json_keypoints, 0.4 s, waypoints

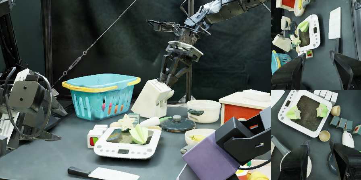R 32 26 172, -30 49 -82, 85 53 0, 36. L -279 198 127, 67 -56 -49, -60 -1 -80, 45. Camera -879 -115 334, 95 24 -20, 24 -97 0
{"right": {"points": [68.2, -32.8, 269.8, 8.3, 11.5, 171.7, 55.5, 40.9, 171.9]}, "left": {"points": [-358.6, 265.7, 186.2, -298.0, 198.0, 101.4, -259.3, 198.5, 153.2]}}

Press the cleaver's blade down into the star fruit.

{"right": {"points": [68.2, -32.7, 269.9, 8.0, 11.5, 171.8, 55.9, 41.2, 172.0]}, "left": {"points": [-359.7, 266.0, 193.8, -300.4, 198.0, 108.2, -260.8, 198.5, 160.0]}}
